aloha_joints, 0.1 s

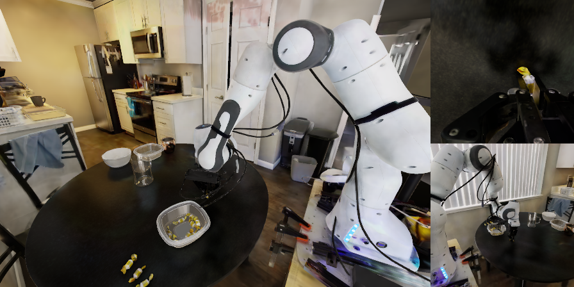R joints 14 37 -6 -123 7 159 75, 541 63 16, -2 -4 -100, 94 33 -3, 13. Camera 139 592 578, 51 -76 -41, -83 -56 0
[0.245, 0.642, -0.104, -2.151, 0.116, 2.767, 1.304, 0.14]

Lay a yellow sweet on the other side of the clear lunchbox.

[0.210, 0.618, -0.069, -2.152, 0.148, 2.759, 1.259, 0.00]
